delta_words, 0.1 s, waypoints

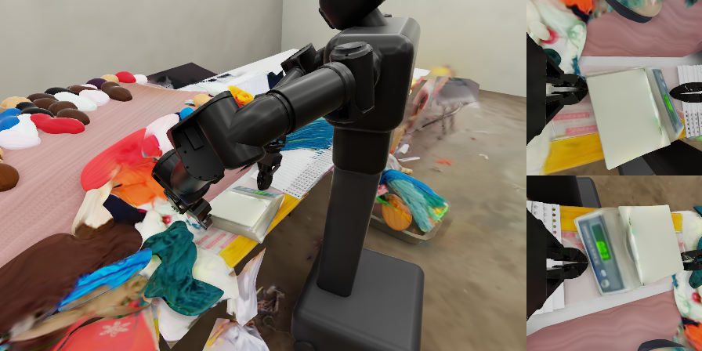R 0 708 977, -19 94 -28, -75 5 66, 0. L -182 709 771, 13 93 34, 77 12 -63, 0. Camera 736, 0 56 83, 100 0 0

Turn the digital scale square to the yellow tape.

R right 5 up 5 near 15 tipnear 2 L right 5 up 5 away 14 tipaway 1 cw 2 tipright 1
